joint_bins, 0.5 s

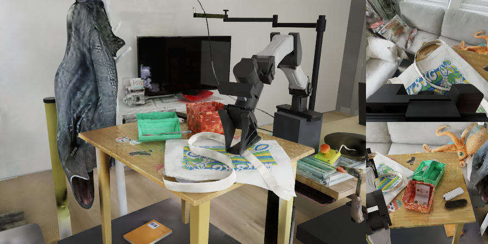R joints 25 149 131 -27 0 0, 578 275 39, 65 31 -70, 42 -91 0, 34. Camera 1140 924 367, -50 -82 -28, -85 52 0

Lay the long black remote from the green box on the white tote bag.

128 127 127 128 128 128 0
